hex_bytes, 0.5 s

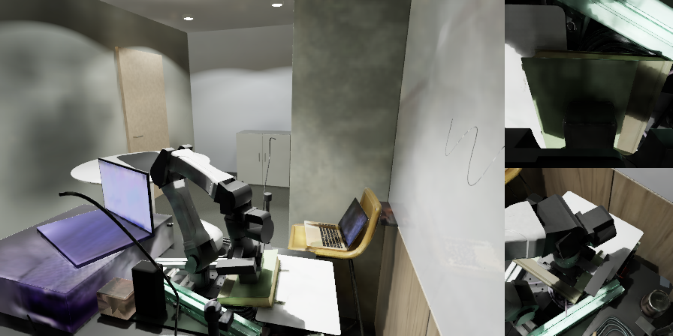R 0 474 736, 19 97 16, -97 17 16, 45. Camera 585, 0 25 97, 100 0 0

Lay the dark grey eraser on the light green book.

7FF7FE7FC80080080097B
